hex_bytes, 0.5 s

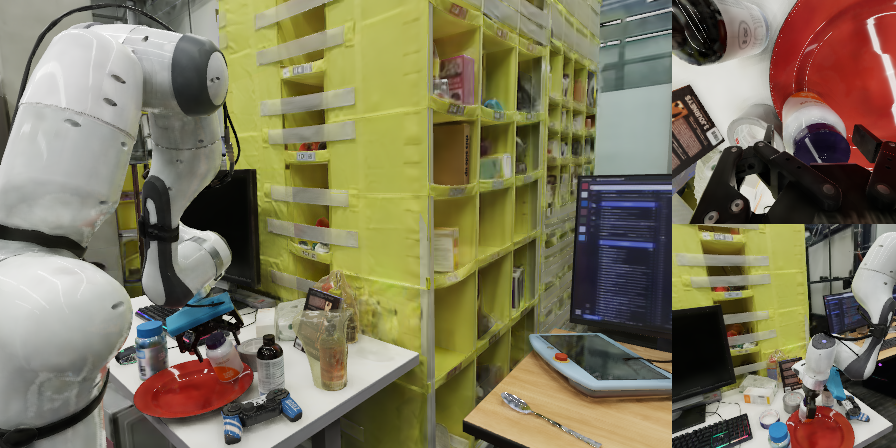R -293 421 923, 24 94 25, -91 30 -28, 88. Camera 496, -1 13 99, 100 4 0

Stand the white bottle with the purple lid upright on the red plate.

8037FD8007FF8007FF007
